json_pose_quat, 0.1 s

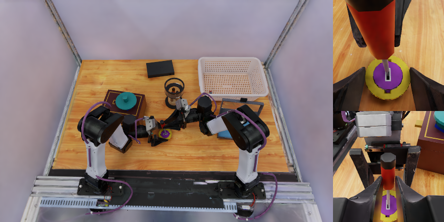R 260 29 122, -19 98 -2, 98 19 -3, 18. L 256 32 34, 18 -97 -17, -98 -18 -2, 65. Camera -167 0 976, 50 3 -86, 2 -100 -2
{"right": {"position": [0.260, 0.029, 0.122], "rotation": [0.546, -0.460, -0.547, -0.437], "gripper": 0.018}, "left": {"position": [0.256, 0.032, 0.034], "rotation": [0.406, 0.583, -0.496, 0.499], "gripper": 0.065}}

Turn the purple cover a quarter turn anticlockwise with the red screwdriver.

{"right": {"position": [0.260, 0.028, 0.125], "rotation": [0.546, -0.456, -0.547, -0.440], "gripper": 0.000}, "left": {"position": [0.250, 0.035, 0.024], "rotation": [0.414, 0.603, -0.490, 0.474], "gripper": 0.024}}
